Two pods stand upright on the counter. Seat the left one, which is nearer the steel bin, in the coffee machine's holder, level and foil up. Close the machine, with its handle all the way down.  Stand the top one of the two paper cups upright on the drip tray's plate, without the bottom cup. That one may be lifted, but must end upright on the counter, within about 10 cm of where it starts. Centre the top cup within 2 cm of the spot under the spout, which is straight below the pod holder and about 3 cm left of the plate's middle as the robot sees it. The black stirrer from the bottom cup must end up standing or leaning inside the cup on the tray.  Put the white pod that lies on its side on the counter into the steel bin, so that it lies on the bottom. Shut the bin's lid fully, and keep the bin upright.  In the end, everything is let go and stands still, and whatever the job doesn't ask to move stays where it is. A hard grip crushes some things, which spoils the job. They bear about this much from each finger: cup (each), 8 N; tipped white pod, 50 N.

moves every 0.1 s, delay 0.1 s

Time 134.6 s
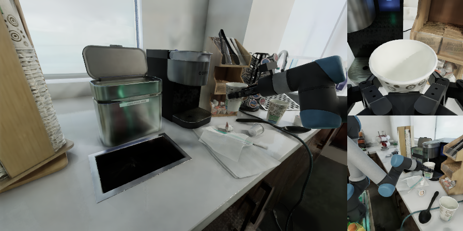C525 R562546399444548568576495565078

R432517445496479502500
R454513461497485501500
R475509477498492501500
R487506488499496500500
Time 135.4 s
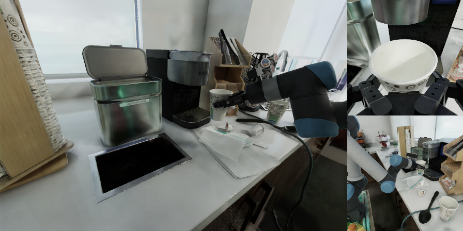C525 R545550385432549555563498578078

hold
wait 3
R494499508500499501500
R478500524501497502500
R455502544501494503500
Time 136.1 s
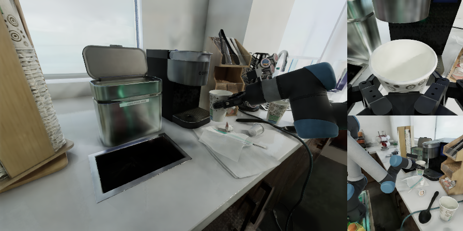C525 R544551386432549555562498578078

R433507558502492504500
R421511562502491505500
R427512552502492505500
R446510536501494504500
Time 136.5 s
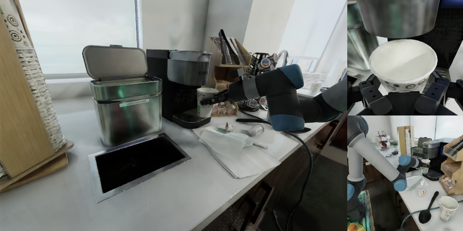C525 R529553399427546551557499582078

R466507522501497502500
R481504511
R490501506
R495500503
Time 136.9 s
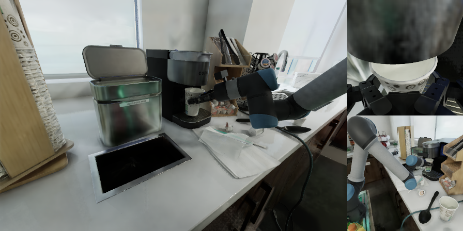C525 R521554404425544549554500584078

R498499502
hold
hold
hold
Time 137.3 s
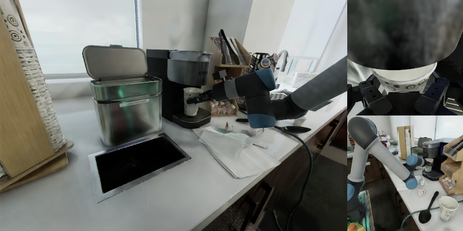C525 R520554405425544549555499584078

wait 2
R500505500
R500514500
R500518500
R500517499
R500512499
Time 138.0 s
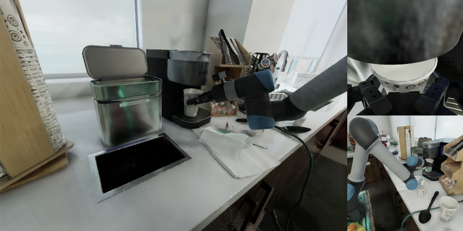C525 R520557405425544549555499584078

R501508499
R500505499
R500503499
R500503499
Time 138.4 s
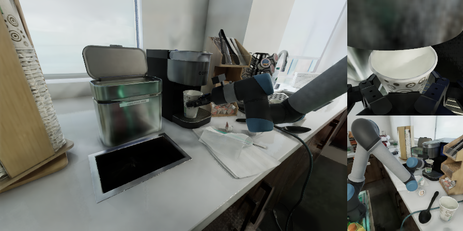C525 R520558405425544549555499584078

R500502499
hold
hold
hold
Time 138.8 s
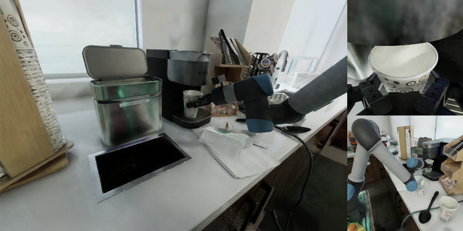C525 R520559405425544549555499584078

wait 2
R500499500500500500507
R500499500500500500507
R500499500500500500507
R500499500500500500507
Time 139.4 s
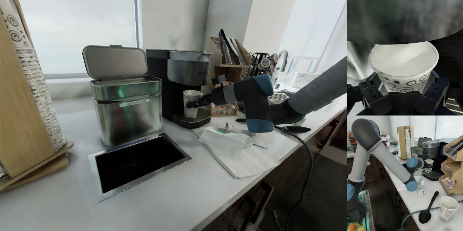C525 R520559405425544549555499584085

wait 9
R505497497
R509495494
R514493492
R515492491
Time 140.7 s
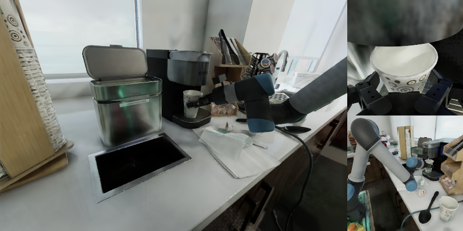C525 R521558404425544549555499584085

R527482483
R538473476
R549463470
R557455465498501499500
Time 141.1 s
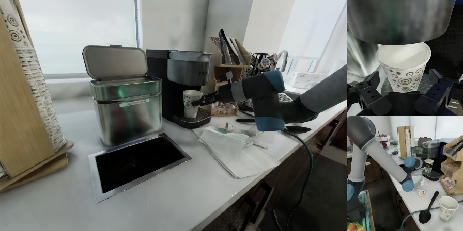C525 R528553400425544549555499584085

R563450467495503497500
R566447470492506495500
R569446476487509493500
R570445480484512490500
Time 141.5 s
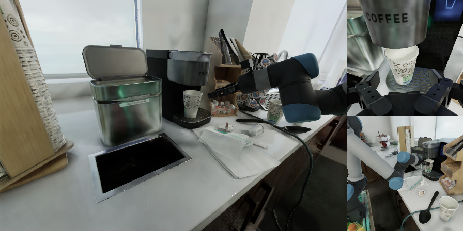C525 R543540392428548550557502582085

R570445484481514489500
R570445485480515488500
R562451488482514489500
R555457489484512490500
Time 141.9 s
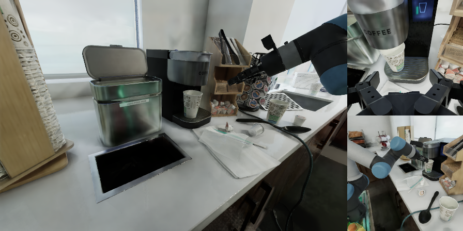C525 R560527389439562549567508574085

R538470492489508493500
R525481495493505495500
R514489498497503497500
R507495500
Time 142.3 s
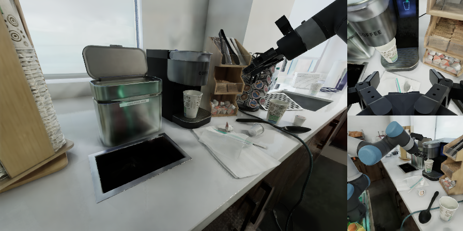C525 R568520387446570547572511568085

R504497501
R502499501
hold
hold
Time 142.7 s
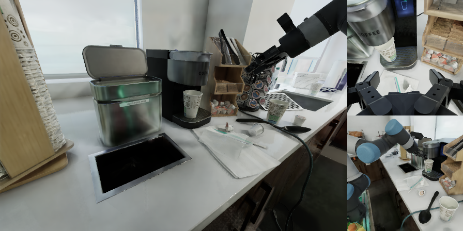C525 R569520387447570547573510568085

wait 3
R504502505498501500500
R517508517493506497500
R538517533487512494500
R562527549479518489500
R586537560472524484500
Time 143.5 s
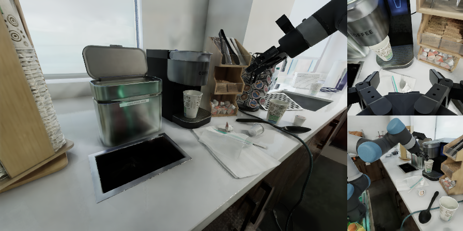C525 R575522392452575545577512562085

R608544564466528481500
R589537549472523484500
R599539544469524482500
R605539537468523481500
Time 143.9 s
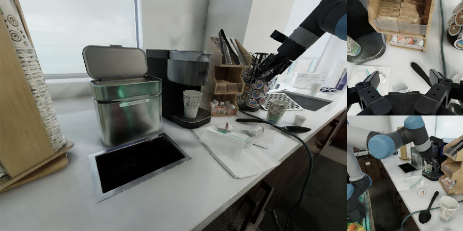C525 R598531406472590533590513541085

R613539531466524480500
R613536524466522480500
R602530516470519482500
R579523509476514486500
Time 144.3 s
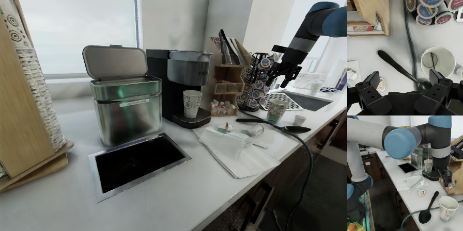C525 R624540414492599510598506520085

R552515505484509491500
R530509502490505495500
R515506501495503497500
R507504500497501499500
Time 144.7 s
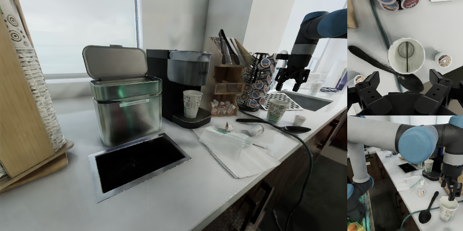C525 R636543415500600498599500513085

R503503500
R501502499
hold
hold
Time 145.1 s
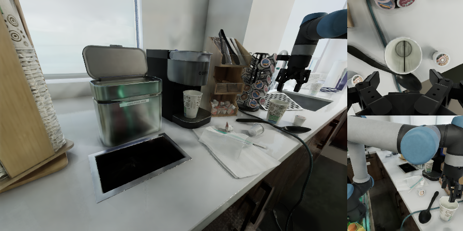C525 R637543415500600496599500512085

hold
hold
hold
R500506500500501500460
R500512500500502500460
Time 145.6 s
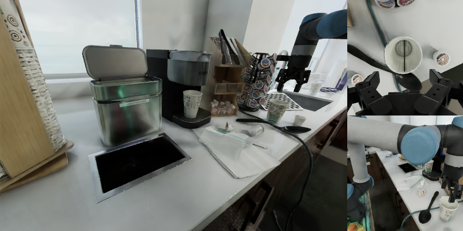C525 R637543415500600496599500512085

R500518500500502500460
R500518500
R500520499501502500460
R500520499501502500460
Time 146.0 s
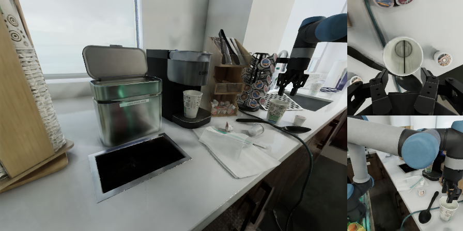C525 R637547415500600496599500511045

R500521499500502500467
R500520499500502500468
R500519500500502500481
R500518500500501500495
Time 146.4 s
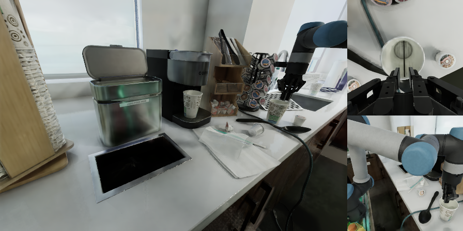C525 R637552415500600496600500510012

R500516500
R500515500
R500513499
R500511499
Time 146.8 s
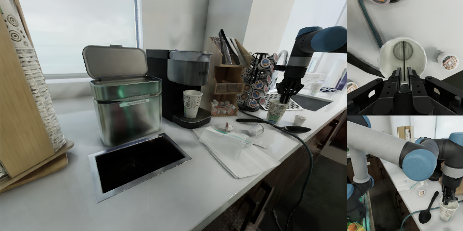C525 R637555415500600496600500509012

R500510499
R500510500
R500509500
R500509500
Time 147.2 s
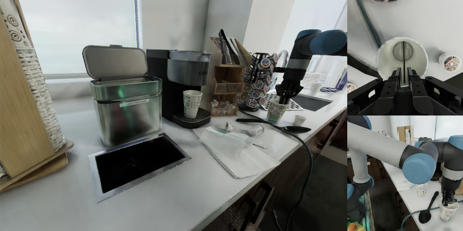C525 R637557415500600496600500509012

R500508500
R500508500
R500507500
R500506499
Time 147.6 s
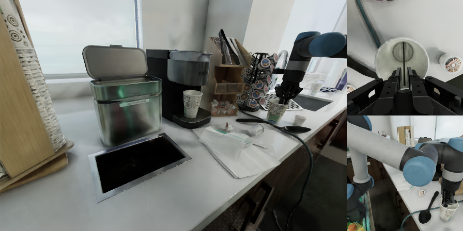C525 R637559415500600496600500509012

R500506499
R500506499
R500506500500501500500
R500505500
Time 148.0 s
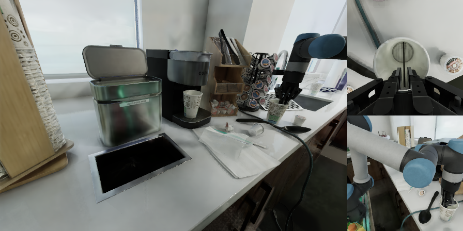C525 R637560415500600496600500509012

R500505500
R500505500
R499505500
R499506500
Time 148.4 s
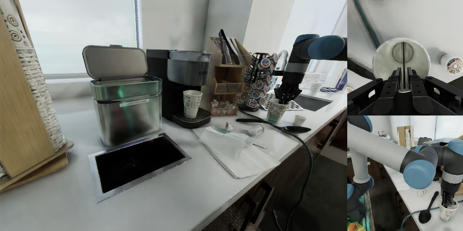C525 R637561415500600496600500509012

R499505499
R500504499
R500503499
R500502500
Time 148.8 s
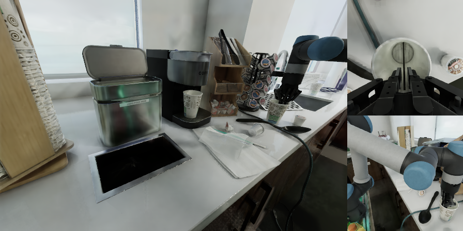C525 R637562415500600496600500509012

R500502500
hold
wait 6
R499500500500500500488
R499500500500500500488
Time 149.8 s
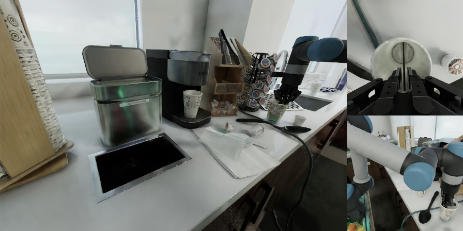C525 R637562415500600496600500508012

R500500500500500500488
R500499500
hold
hold
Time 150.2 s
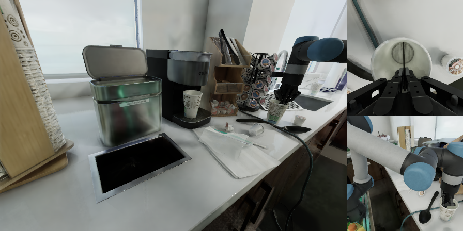C525 R637562415500600496600500508003

R500488500
R500476500
R500455500
R500436500
R499421500501499500497
R499411499502497500497
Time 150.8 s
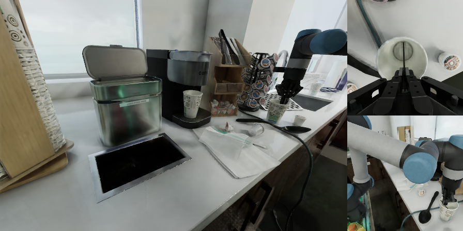C525 R637552415500600496600500508003

R499429499502497500497
R496442497506491499497
R494454495509485499497
R492466494512479498497
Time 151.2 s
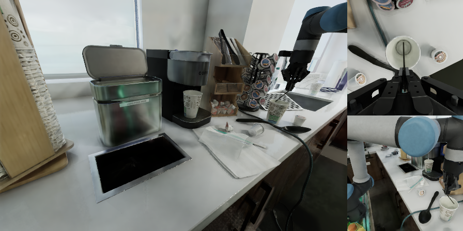C525 R637536415501600498599500513003

R491474493514475498497
R490481492515472498497
R490485492515471497497
R490487492515471497497
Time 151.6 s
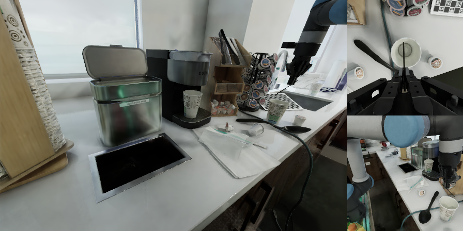C525 R635531413501600510594496533003

R490488492515471497497
R490488492516471497497
R490488491516471498497
R490488491516471498497
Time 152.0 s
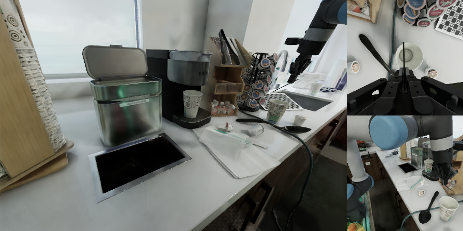C525 R632528411499598522583488554003

R490489491516471498497
R490489491516471498497
R490489491516471497497
R490489491516471497497
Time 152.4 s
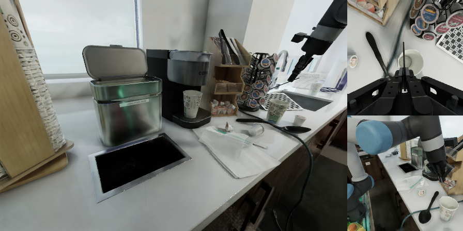C525 R630526409494594534568479570003

R490488491516471497497
R490488491515471497497
R489488491515471497497
R489488491515472497497
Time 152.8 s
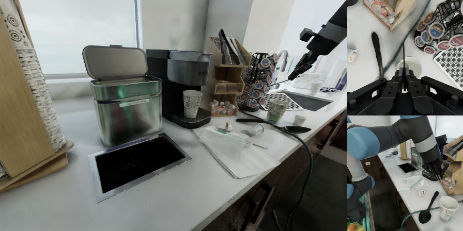C525 R628524407487589543549468581003

R489489491515472498497
R491490492514475498497
R492491493512478498497
R495493495509485499497
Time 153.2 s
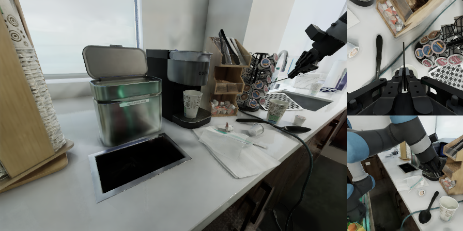C525 R625522405478584549529458586003

R497495497506490499497
R498496498503495499497
R499497499502498500497
R500498499
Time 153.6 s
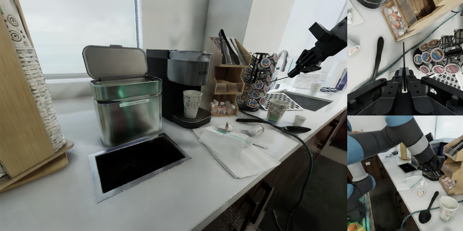C525 R624521404475583550522454586003

R500498500
hold
hold
hold
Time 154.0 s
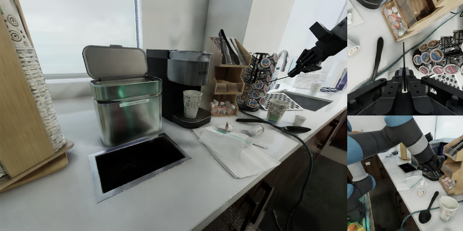C525 R624521404474582551522454586003

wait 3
R499500501500499499497
R496501503502496498497
R492501507506493496497
R486502512510488494497
R480503516514483492497
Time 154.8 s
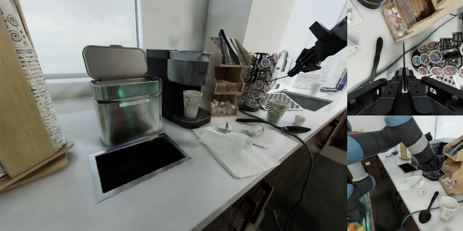C525 R623520405474581553518450585003

R473504519518478490497
R466504521522473487497
R459503521526469485497
R452503519529466482497
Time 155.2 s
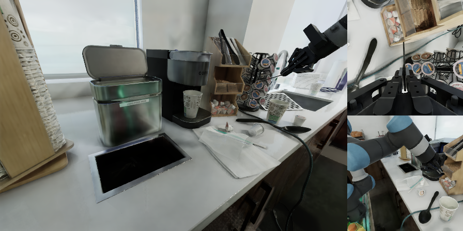C525 R617521410471574560497437577003

R446502516533463480497
R440501511536462478497
R435500505539461476497
R431499498541460474497
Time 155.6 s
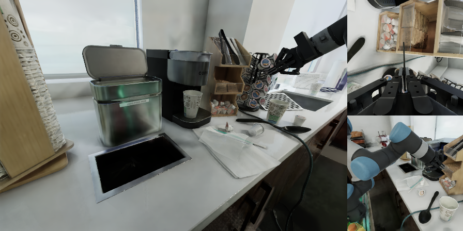C525 R604521414462562569465422551003

R428498490543460473497
R427497482545461472497
R426497473546462472497
R427497466547464472497
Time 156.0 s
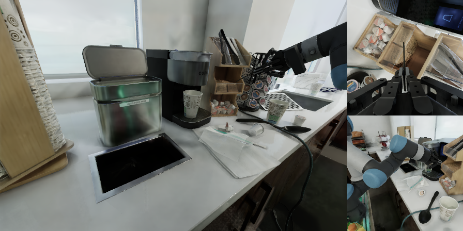C525 R587520412451545574437423505003

R429497458547466473497
R432497453547469474497
R436497448546471475497
R442498446544474477497
